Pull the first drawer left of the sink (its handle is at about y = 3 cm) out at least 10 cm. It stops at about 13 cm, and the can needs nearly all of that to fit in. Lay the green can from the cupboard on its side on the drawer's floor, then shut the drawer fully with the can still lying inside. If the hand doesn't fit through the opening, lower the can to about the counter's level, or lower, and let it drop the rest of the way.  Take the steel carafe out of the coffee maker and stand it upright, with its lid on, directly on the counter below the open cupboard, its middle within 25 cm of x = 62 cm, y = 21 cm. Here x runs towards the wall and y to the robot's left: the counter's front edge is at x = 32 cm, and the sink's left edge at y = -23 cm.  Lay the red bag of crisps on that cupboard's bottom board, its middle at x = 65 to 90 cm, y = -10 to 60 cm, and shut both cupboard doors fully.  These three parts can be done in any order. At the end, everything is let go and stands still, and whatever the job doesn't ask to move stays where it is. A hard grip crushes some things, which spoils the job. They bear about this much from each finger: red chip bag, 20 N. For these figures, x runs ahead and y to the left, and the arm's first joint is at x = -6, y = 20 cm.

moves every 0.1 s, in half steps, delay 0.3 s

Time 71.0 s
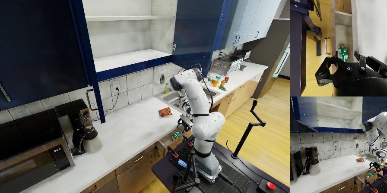C531 R588754504455589497441473576071e569595464

hold
R495460505499496496500
R487418509500492492500
R469414522502482480500
R447424533504474472500
R435446534503468466500
R435466532502466461500
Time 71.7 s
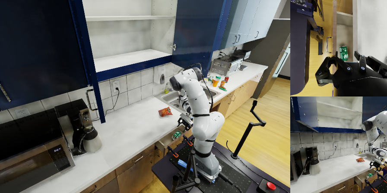C531 R590750504459591494437477574071e568593461

R443478532502466457500
R452482539502466457500
R456482546502466457500
R461484551502464455500
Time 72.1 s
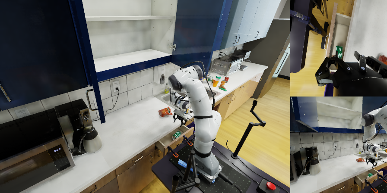C531 R580740509477597489422488562071e563586450

R464488554503464453500
R464492554501464452500e411558469
R462496554501464451500e409568470
R463498552499466450500
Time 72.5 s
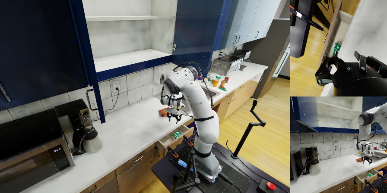C531 R571736514500599488411505546071e554587442

R463498550497466449500
R463496552497466449500
R463496552498466448500
R462498554498466448500
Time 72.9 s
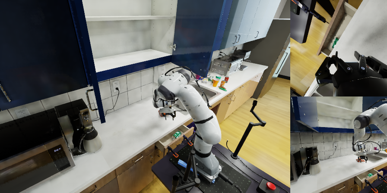C531 R564733520524597493408525529071e543593435

R462498554499466446500
R462500554499466446500
R462500554499466446500
R461502551499466446500
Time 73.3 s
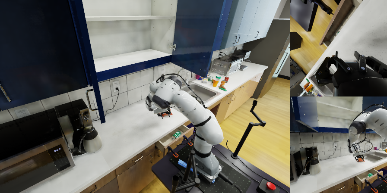C531 R556731526545589500412545513071e533602430

R460502553499466446500
R460504553499468446500
R474508541497478458500
R485516539497484466500e483584518
